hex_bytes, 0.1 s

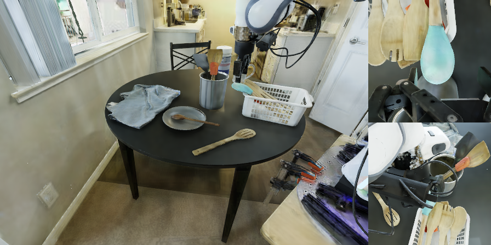R 255 272 761, 13 98 13, -54 18 -82, 81. Camera 462, 1 56 83, 100 -1 0

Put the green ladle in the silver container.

8038077FC800800800146
